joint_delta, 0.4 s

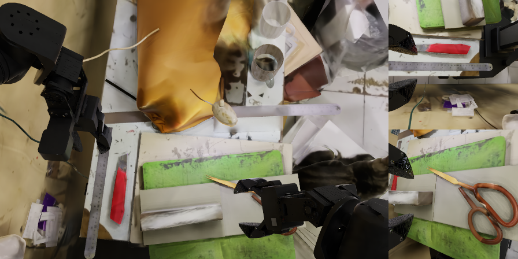R joints -79 -74 111 -133 158 -28 -34, 279 -152 125, -2 48 -88, -98 -20 -9, 61. L joints 86 155 50 -59 0 -62 -55, 389 183 124, -36 1 -93, 3 100 0, 42. Camera 245 -57 1001, 23 1 -97, 6 -100 0

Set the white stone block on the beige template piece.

R487437503554534595440501 L500500500500500500500501
